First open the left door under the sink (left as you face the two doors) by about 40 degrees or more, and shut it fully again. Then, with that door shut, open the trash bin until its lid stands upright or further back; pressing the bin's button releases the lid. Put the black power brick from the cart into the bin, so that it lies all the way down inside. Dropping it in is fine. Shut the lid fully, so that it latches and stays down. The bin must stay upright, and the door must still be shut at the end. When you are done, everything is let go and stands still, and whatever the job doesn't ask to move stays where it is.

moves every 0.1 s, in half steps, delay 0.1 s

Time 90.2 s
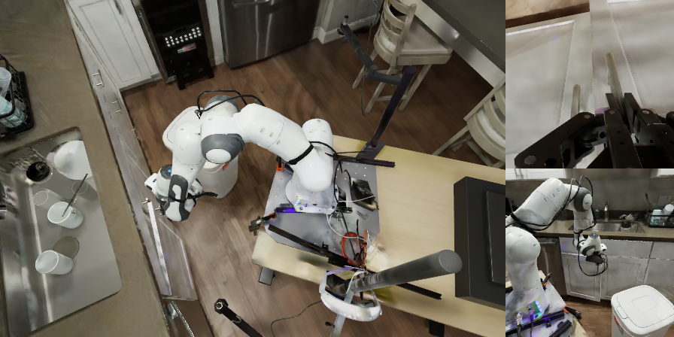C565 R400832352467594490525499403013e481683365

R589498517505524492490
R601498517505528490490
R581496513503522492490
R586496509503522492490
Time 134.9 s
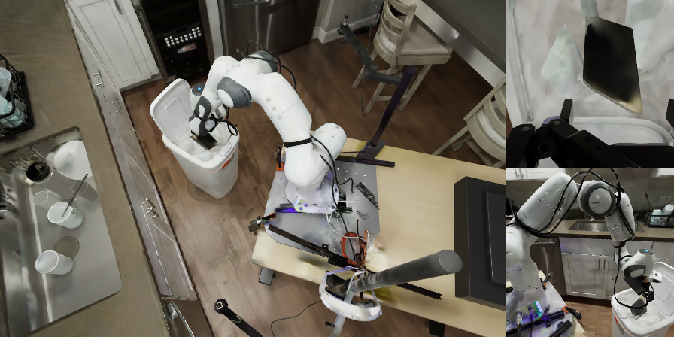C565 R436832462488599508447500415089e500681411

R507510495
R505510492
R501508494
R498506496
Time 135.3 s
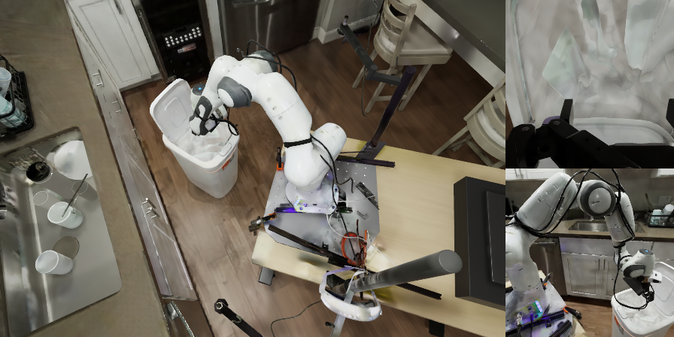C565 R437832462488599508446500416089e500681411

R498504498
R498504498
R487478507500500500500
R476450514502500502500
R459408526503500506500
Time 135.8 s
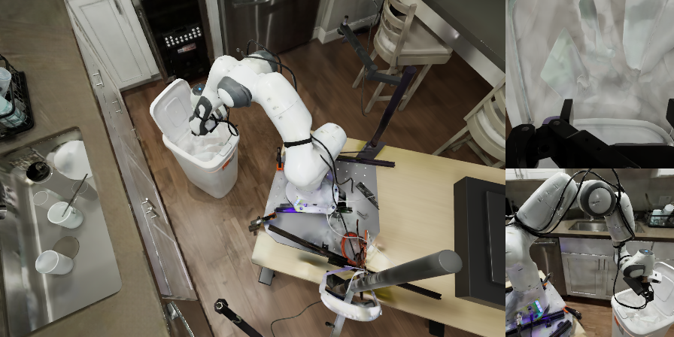C565 R436832462487599508446500416089e500680411

R446372535505500507500
R435352541505500509489
R431346543507500509489
R423354546507500511470
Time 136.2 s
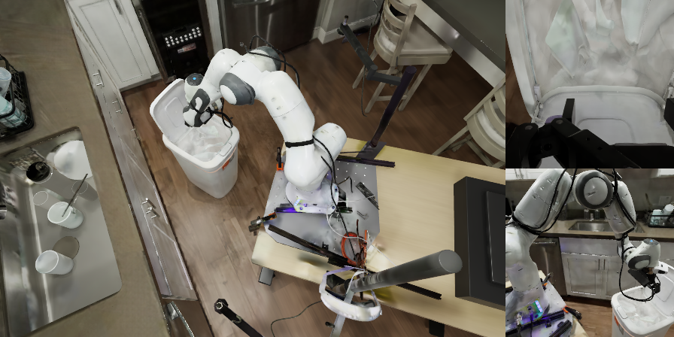C565 R428816468483598511446500416081e503674408

R419364548507500511478
R412374551507500513460
R408378555507500513469
R403382558507500513460
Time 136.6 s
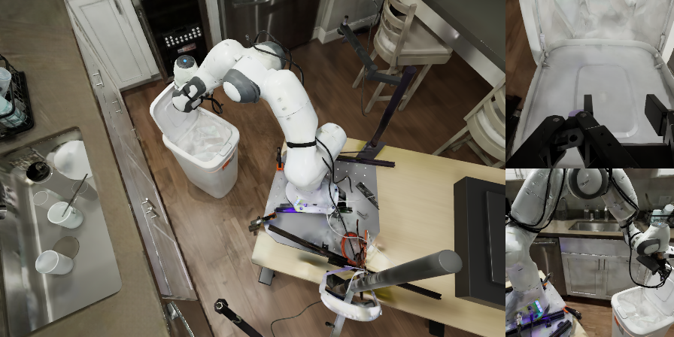C565 R416795475476596516446500416049e505668405

R401384560507500513466
R401416558507500511467
R402450556505500511477
R400482556505498509487
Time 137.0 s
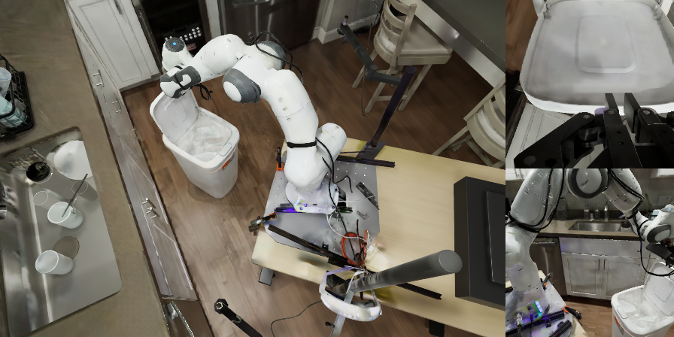C565 R404778484470593520446500416009e505668405

R417506543503498506500
R417528545503498506500
R413540547505500507500
R406546550505500507500
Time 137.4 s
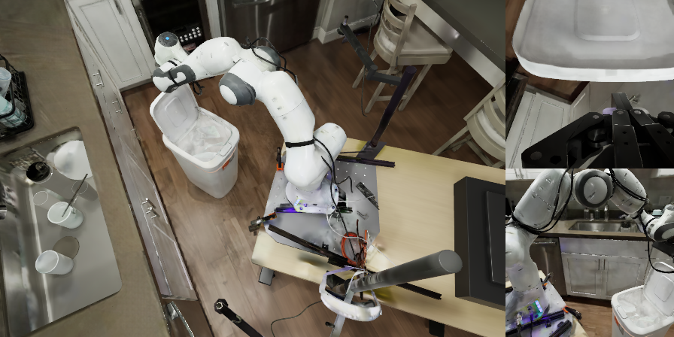C565 R394777490467592521446500416000e502676408

R417540543505498507500
R432558533504498504500
R449576525
R456590517504498502500
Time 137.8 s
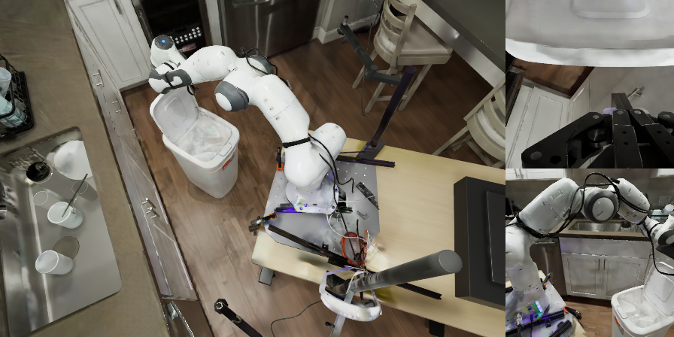C565 R386784495464591522446499416000e497688411

R463574512
R490556495
R516540478504498500500
R538530466502498498500
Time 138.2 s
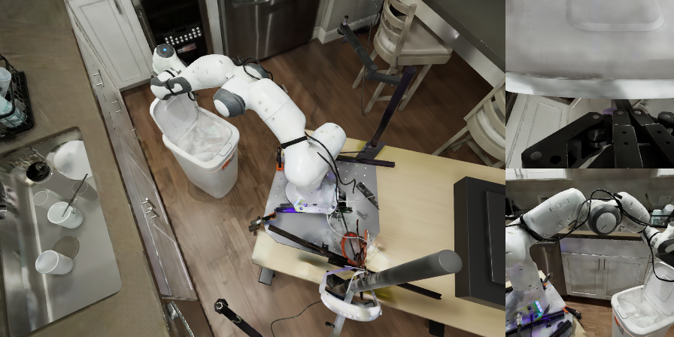C565 R385795496465591521445499416000e495697413

R561518452
R581506440499498494500
R596498432497496492500
R585494437497496492500
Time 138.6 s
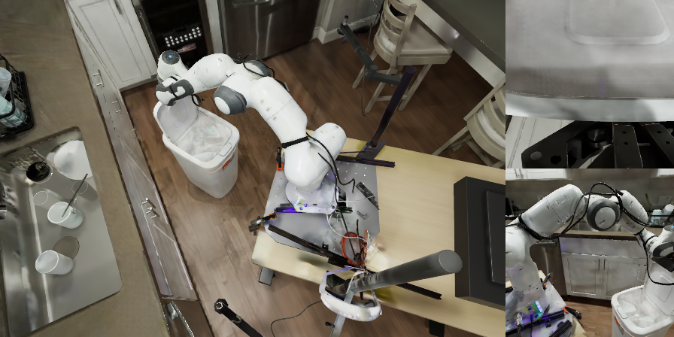C565 R391799492465591522445499416000e496692412

R589494435497496490500
R592498433495496489500
R598500430495496489500
R583498442497496492500
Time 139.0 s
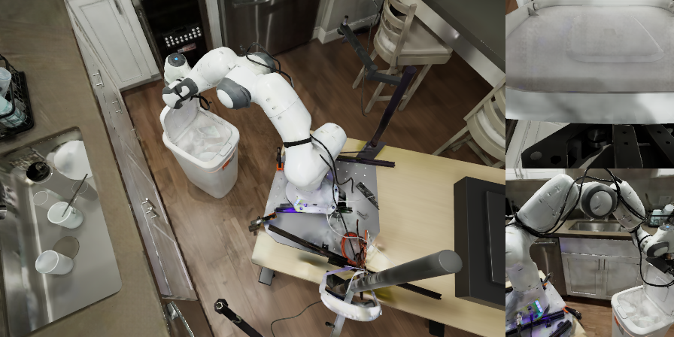C565 R402800485470594519445499417000e499682410

R583504442497496492500
R583510442499496492500
R587516441497496492500
R574512451499494494500
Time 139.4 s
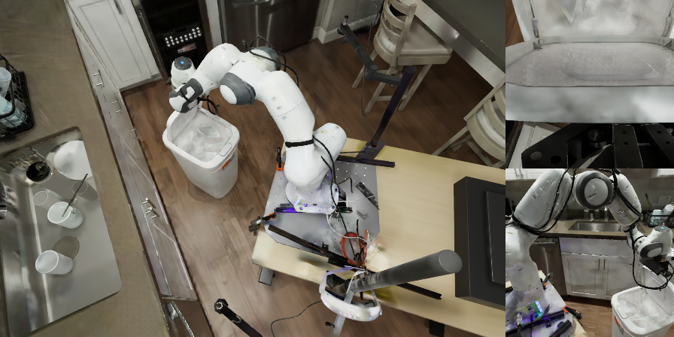C565 R413802477475596516445499417000e502675408

R573518453499494494500
R573526455499494494500
R577534452499494492500
R563528460499494494500
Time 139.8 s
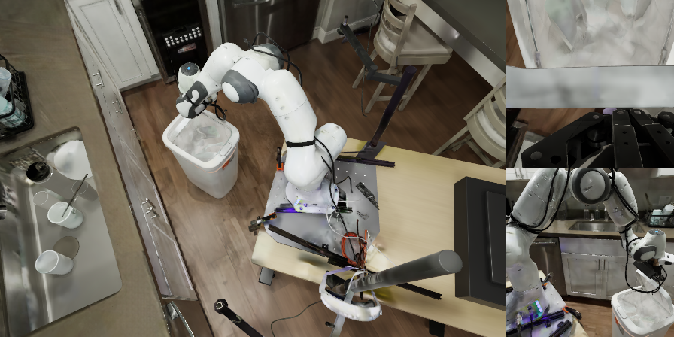C565 R423807471479597513444499417000e504671407

R560534464499494494500
R560542468501494494500
R562550466501494494500
R551542475501494494500
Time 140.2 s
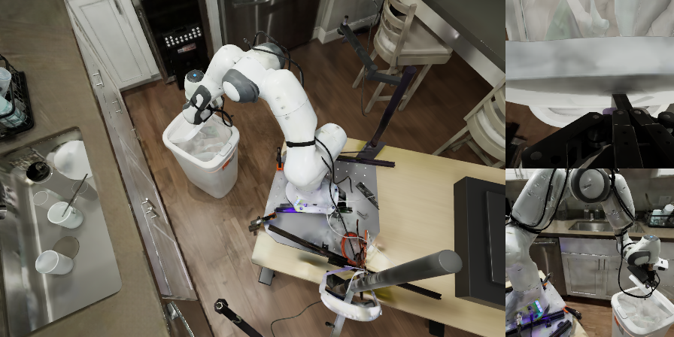C565 R431814464483598509444498417000e505670407

R546552479501494494500
R544562483501494494500
R546576483501492494500
R535566488502492496500
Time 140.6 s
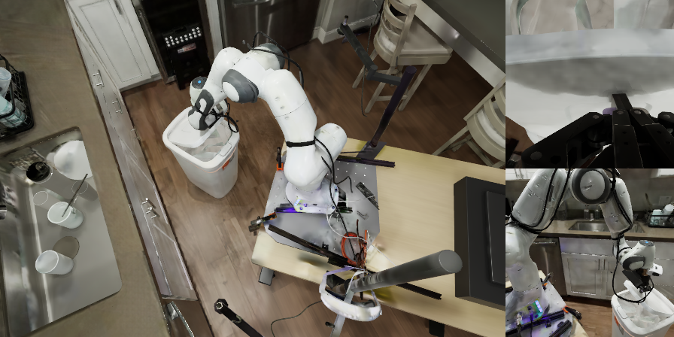C565 R439822459487599506444498417000e504672408

R533572491502492496500
R531576493502494496500
R533584491502494496500
R524570497504492496500
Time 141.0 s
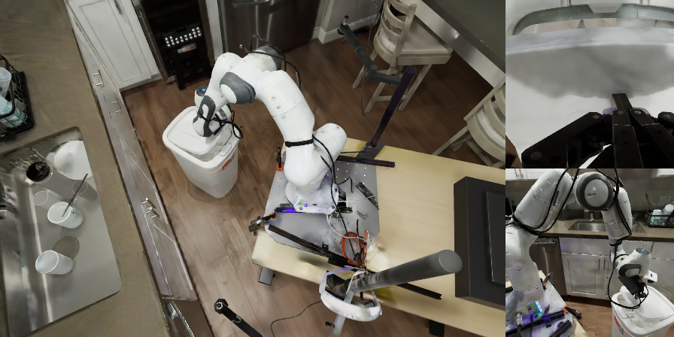C565 R445832455491599504444498417000e502677410

R522572498504492498500
R520576502504492496500
R511568507504492498500
R503560514506492501500
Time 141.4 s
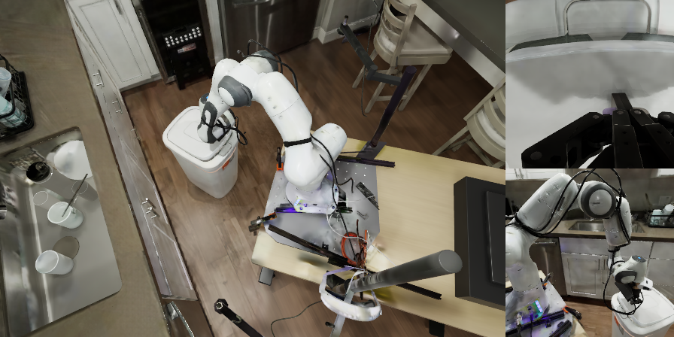C565 R450842451493600502444498417000e500683412

R494550519508492501500
R492542523508492503500
R490532523508492503500
R490526523508492503500
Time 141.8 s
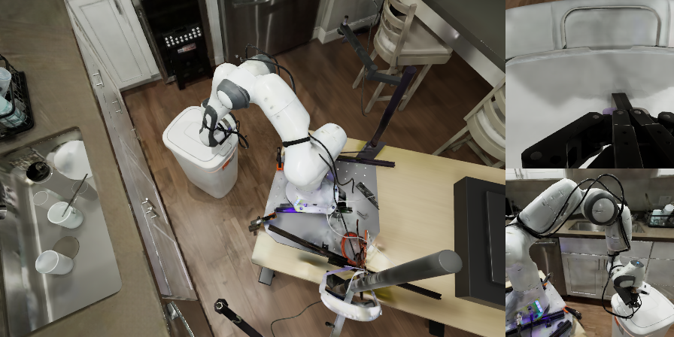C565 R451848451494600501443498418000e499687414

R492522523508492503500
R492524521508492501500
R492524521508492501500
R494524521508492501500
R494502519508492501500
R494480519508492501500
R492442521508492501515
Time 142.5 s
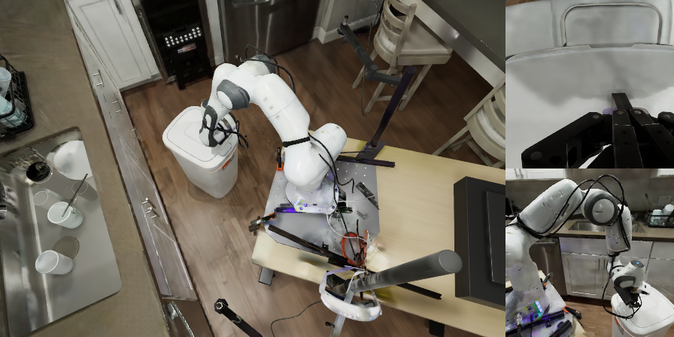C565 R450848451494600502444498417000e499687413

R492406521506492501515
R492376519506492501540
R497360512504492498540
R503370506502492496540
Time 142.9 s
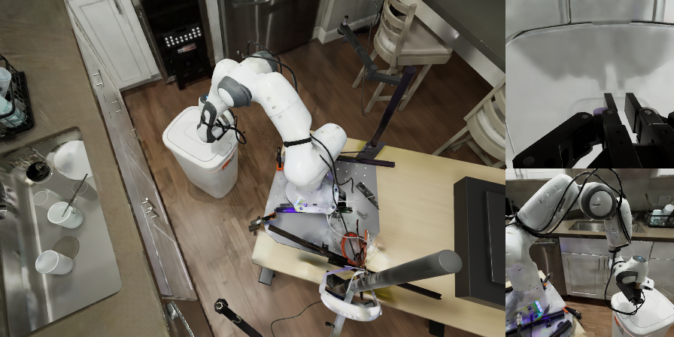C565 R447838454491600504444498417020e501681412

R508388501500492496540
R514426497500494496540
R517458496500494496540
R517482496500494496536
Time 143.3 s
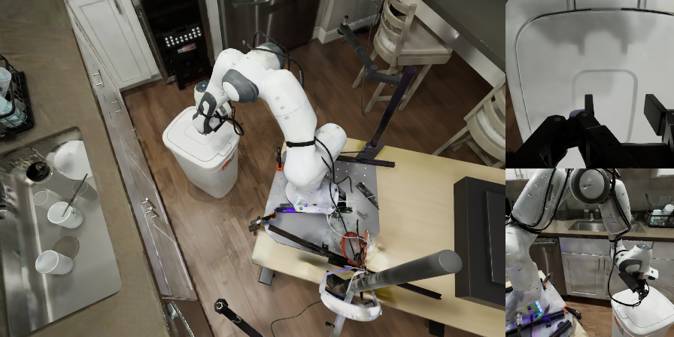C565 R445824455491600504444499417058e505671408

R514492497500494496526
R512494499502494496517
R508492501502494496507
R506490503502494498500
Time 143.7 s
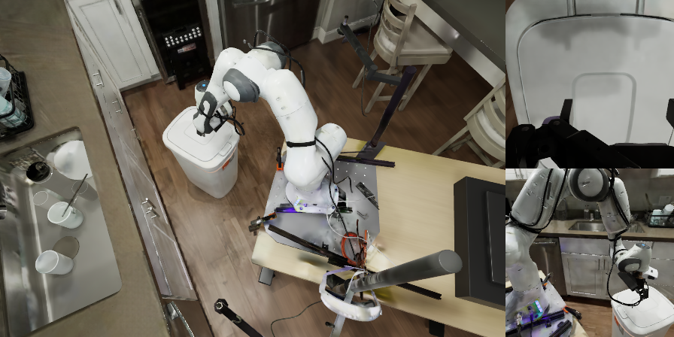C565 R447823455492600504445499417089e505669407

R504490500
R502492500
R502496500
hold
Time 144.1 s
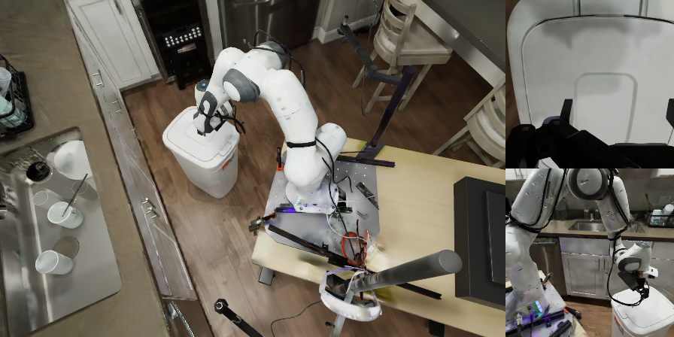C565 R447822455492600505446500416089e506668406

hold
hold
hold
hold
